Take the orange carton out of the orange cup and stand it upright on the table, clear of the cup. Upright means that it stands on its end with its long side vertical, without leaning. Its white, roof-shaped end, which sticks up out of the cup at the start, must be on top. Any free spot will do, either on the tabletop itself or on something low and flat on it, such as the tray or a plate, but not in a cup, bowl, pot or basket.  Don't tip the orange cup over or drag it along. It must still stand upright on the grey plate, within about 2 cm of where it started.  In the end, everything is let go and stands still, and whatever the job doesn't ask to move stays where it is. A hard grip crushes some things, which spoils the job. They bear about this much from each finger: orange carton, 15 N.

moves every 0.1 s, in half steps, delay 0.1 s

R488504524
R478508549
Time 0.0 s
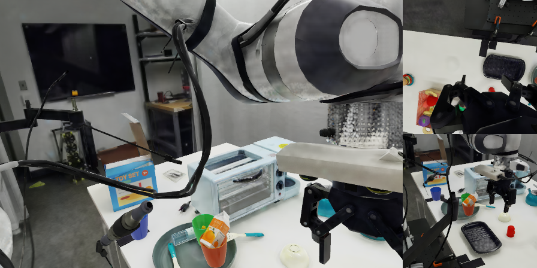C517 R541575310495598483434509575088e438465288

R466514573
R457518590
R452520594500502502500
R452522594
R453522592501504504500
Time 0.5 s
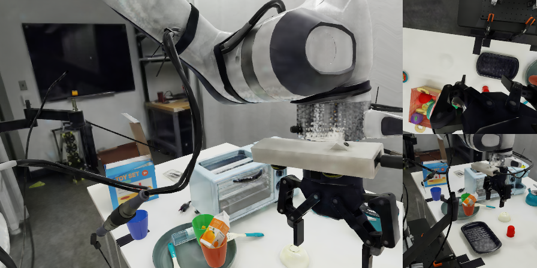C517 R536577323495598481433510573088e438465290

R453524590501504506500
R453524590499504506500
R455524590499504506500
R457522592499504508500
R461520593499504508500
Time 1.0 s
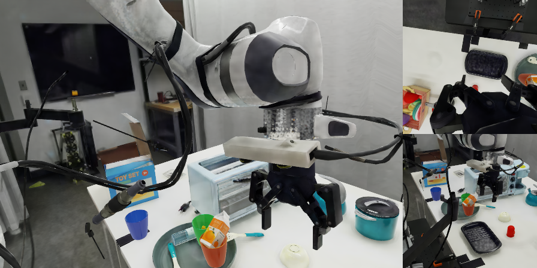C517 R527581339493598481433509573088e440465293

R463520593499504508500
R463520593496504510500
R460522595496504510500
R458524595494504511500
R459524593494506511500
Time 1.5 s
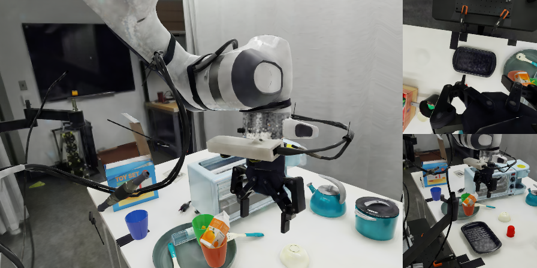C517 R520586356490598480432508573088e445466299

R459524591494506513500
R459526591494506513500
R459526591494504513500
R459530591494504513500
R457532590494504513500
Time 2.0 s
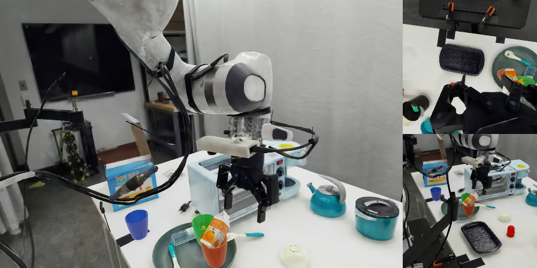C517 R513591372486597478432507573088e452469308

R457534588493504515500
R460538585494504513500
R465536577494506511500
R471534566494506509500
R475528557495504507500
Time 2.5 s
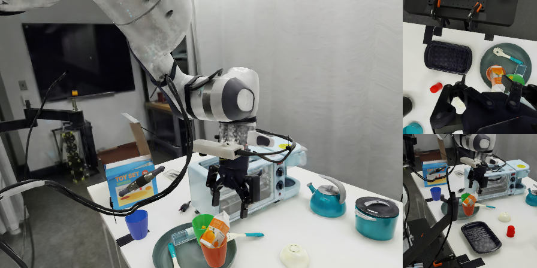C517 R506598386481595476432505573088e458474317

R479520545495504507500
R482516538497504506500
R485512530497504506500
R486508524497504506500
R486508522497504504500
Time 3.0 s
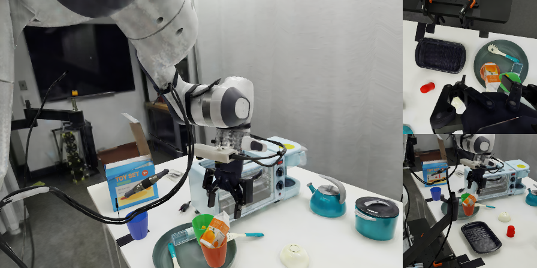C517 R503603393480595476432504573088e462477323

R486508522497504504500
R484508522497504504500
R487508520
R489504516
R492502513
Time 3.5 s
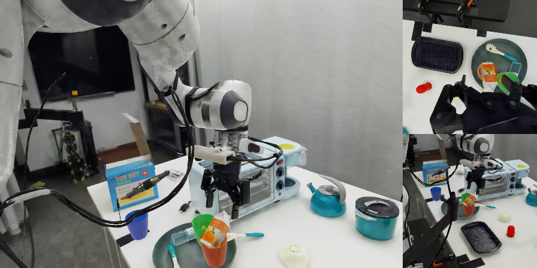C517 R502605396479595475432504573088e463479325

R494500509
R495498507
R493496507
R493496505
R493496503
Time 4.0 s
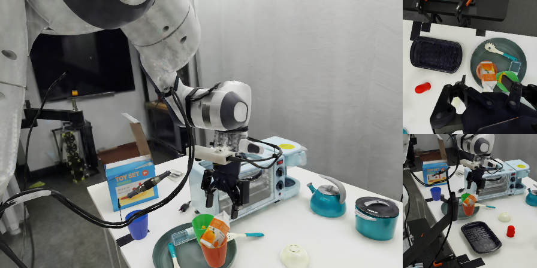C517 R502605397479595475433504574088e463479325

R496498501
hold
hold
hold
hold
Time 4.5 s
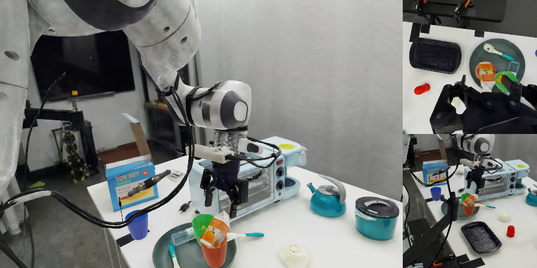C517 R501605397477594475433504574088e464480326

hold
R495522515500496500500
R493546533500492500500
R490568549502488500500
R495580546502490498500
R505584533502492498500
R513572518501494496500
R519556509501496494500
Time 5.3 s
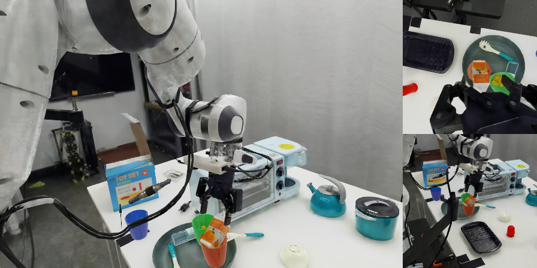C517 R497616403476593474431502572088e467485332

R519534507503496494460
R519516505503496492460
R518506503503496492460
R518502503503496492463
R518502501503496492473
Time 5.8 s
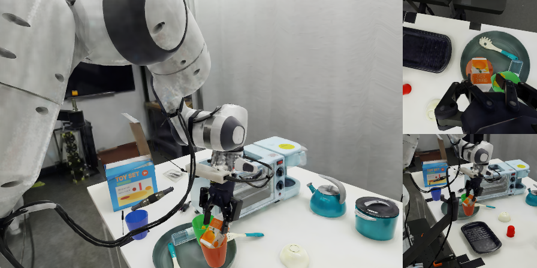C517 R497621404475593473431502572061e469488335

R516504501501496492483
R512504498501498494492
R509502497
R505502497
R503502496
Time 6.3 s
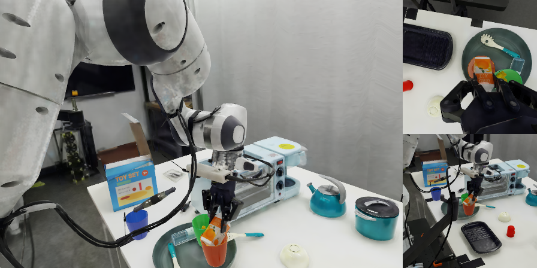C517 R499621404478594474430503571039e469488335

R501502494
R499502494
R499502494
R497502495
R500484500
R504466503
R504426503
R502386502
R498394502
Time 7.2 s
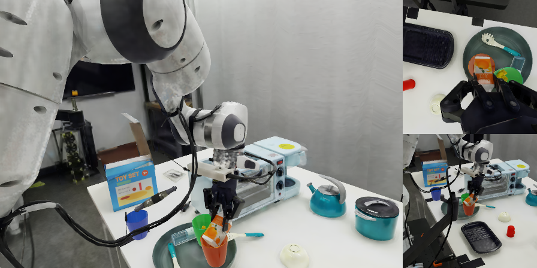C517 R501619405479594474430504571039e468487334

R496418501
R490450500
R486476500
R486488500499500506500
R486488500499500506500
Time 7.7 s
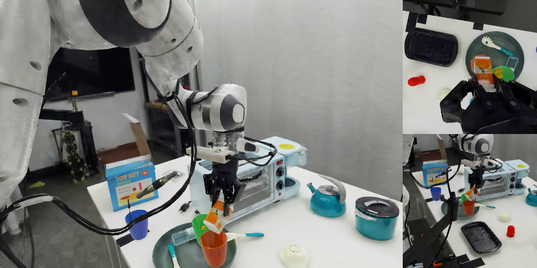C517 R502608405481595475430505571039e465483331

R488488502
R489488504
R493488505
R499490506
R501494504
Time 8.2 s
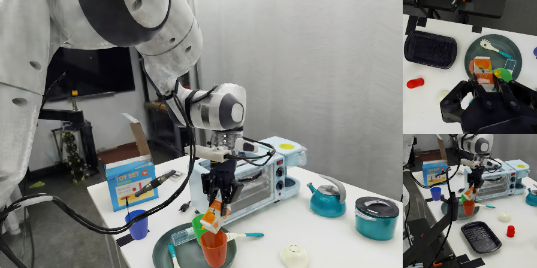C517 R500607404479594474430504571039e465483330

R504498503
R502500500
hold
hold
hold
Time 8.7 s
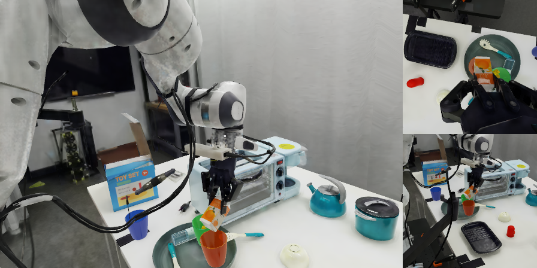C517 R500606405479594474430504571039e465483330

hold
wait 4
R525496510502500498500
R552490519505500495500
R578488529515498484500
R597490536524498476500
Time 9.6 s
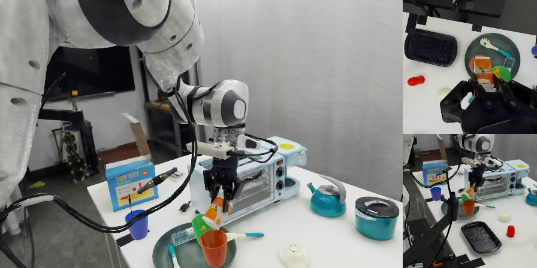C517 R503605406479595476430503571039e466483330

R588500532522496475500
R585504528525496470500
R585504528530494464500
R587508526535494459500
R588508520537494457500
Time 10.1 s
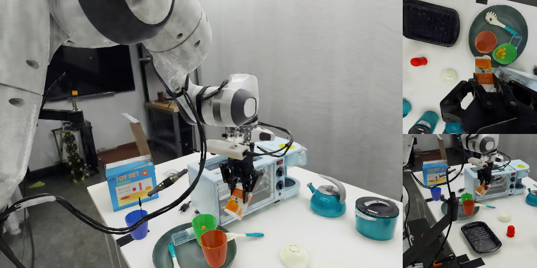C517 R519604414493600493430500572039e467483329

R585510516538494455500
R583512515538494455500
R576516516537496457500
R572520518537498457500
R567528523539498460500
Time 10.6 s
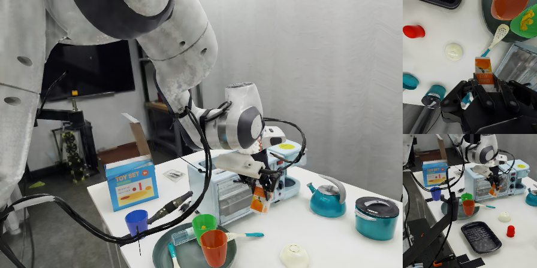C517 R536607419519597517428502570039e468483328

R560538528539496460500
R557552534541496462500
R554562539538496464500
R535554536528496474500
R529564535519494481500
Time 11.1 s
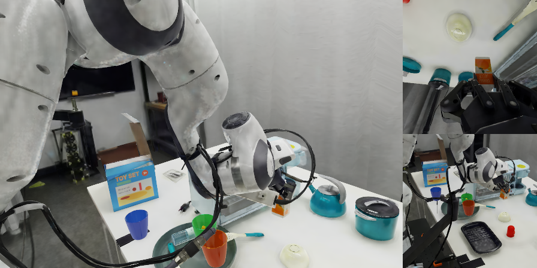C517 R551613422541583539429502570039e469490336

R530564539514494486500
R536562538512496488500
R537558536512498490500
R523542532509498491500
R513538531507496495500
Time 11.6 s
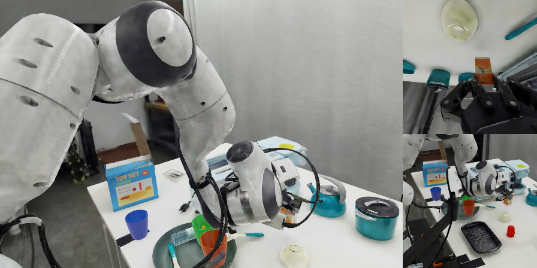C517 R556624424546577544428503570039e472502346

R506532527507496495500
R502528525507498497500
R503528521507498497500
R501526518505498497500
R499520518505498497500
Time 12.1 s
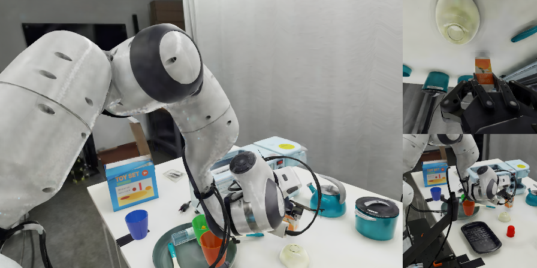C517 R558630426547576545428503569039e474508350

R499518516505498497500
R497518516505498497500
R495520515504498499500
R495516515504498499500
R495512515507496497500
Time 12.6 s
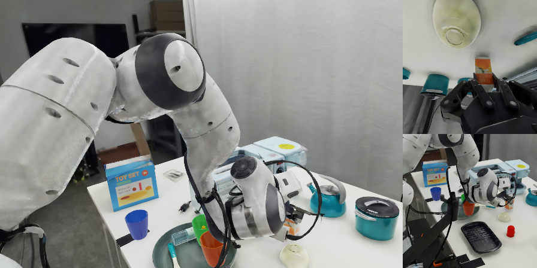C517 R559633426547576545428503570039e474511351

R495506515507498497500
R496504514506498499500
R496502514
R494502513
R494502511
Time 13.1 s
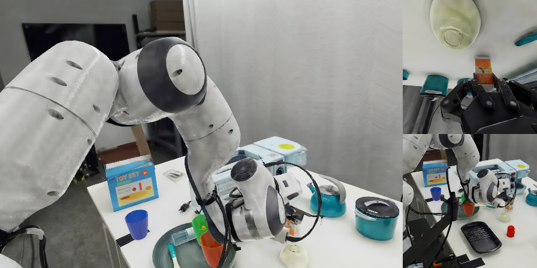C517 R559634427547576546428503570039e475512352

R494504509
R495504505
R495502503
R496498501
hold
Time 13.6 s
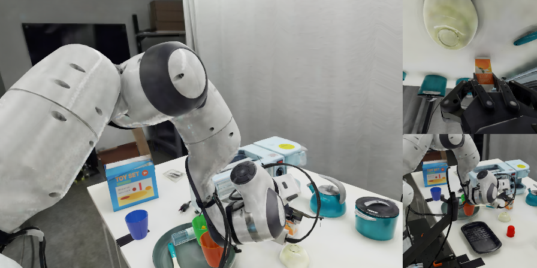C517 R559635428547575547428502569039e475513352

hold
hold
hold
hold
hold
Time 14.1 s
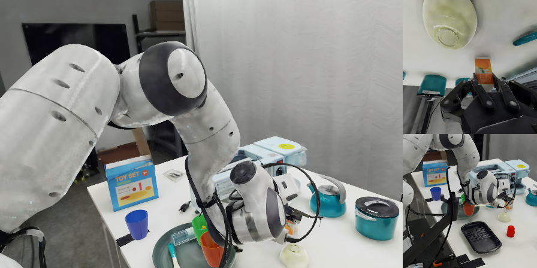C517 R558634428547575547427502569039e475513352

hold
hold
R498498500498500500540
R498498500498500500540
R498498498498500500539
R498500498500500500530
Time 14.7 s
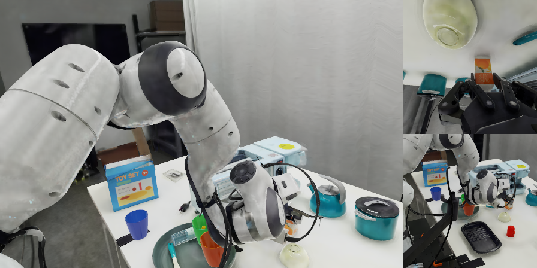C517 R558634428547575547427502569055e474513352

R501500496500500500521
R501500496500500500511
hold
hold
hold
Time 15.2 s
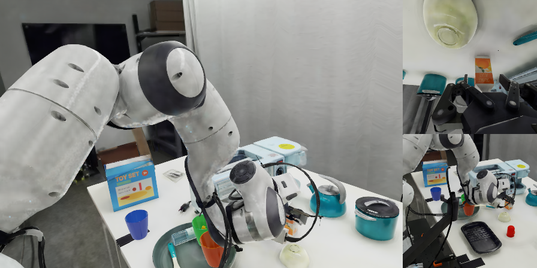C517 R558634428547575547427502569080e474513352

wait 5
R489482490500500500508
R481466481500500500508
R467438466500500500506
R452416456
R445400451
R440390448
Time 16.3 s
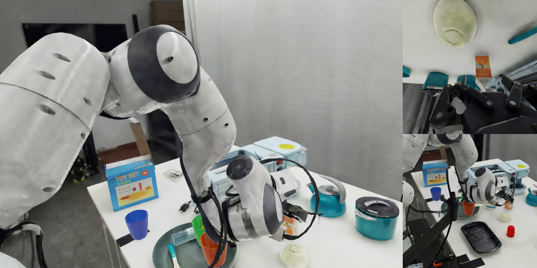C517 R556628424547574548428501569088e472507350

R452416458
R465448468
R479478478
R490496488
R497500493
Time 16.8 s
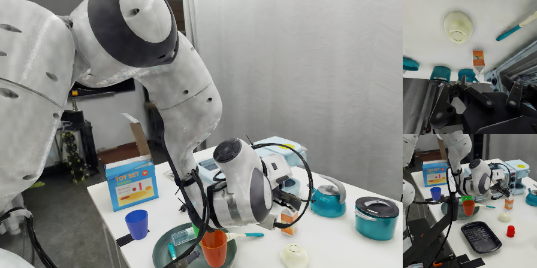C517 R549615419547574548428500569088e466494344

hold
hold
R502496502
R504496503
R504498503
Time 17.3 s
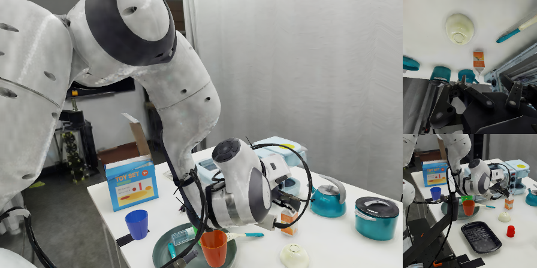C517 R548616418547575547427502568088e465494344

R504498501
hold
hold
hold
hold
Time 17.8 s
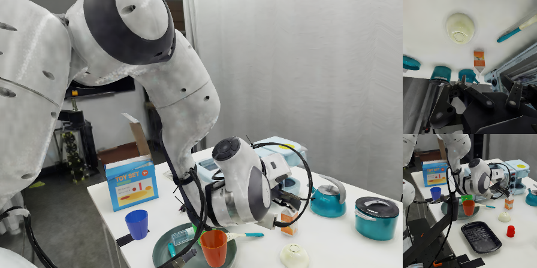C517 R549615418547575547427502569088e465494343

hold
hold
hold
hold
hold
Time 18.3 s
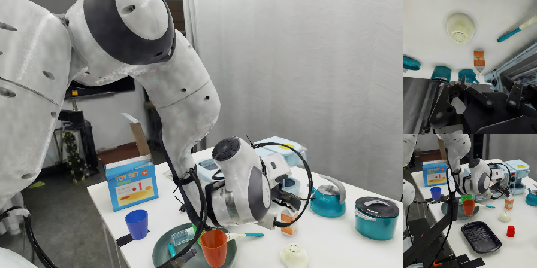C517 R549615418547575547427502569088e465494343

hold
hold
hold
hold
hold
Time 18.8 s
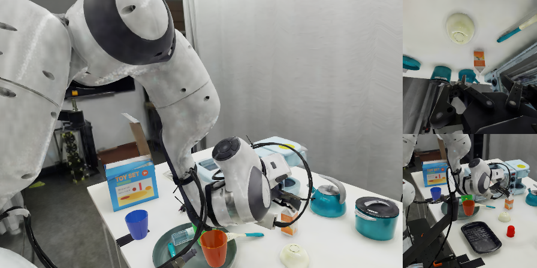C517 R549615418547575547427502569088e465494343

done
